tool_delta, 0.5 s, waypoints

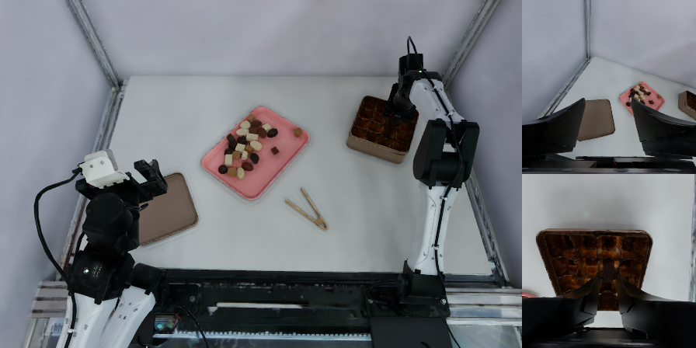R 404 880 709, 18 89 41, 92 -1 -38, 26. L -283 649 396, -20 7 98, 95 -21 21, 90. Camera 946, -1 86 51, 100 1 0

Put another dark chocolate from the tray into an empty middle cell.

R507500500499504501515 L500500500500500500500
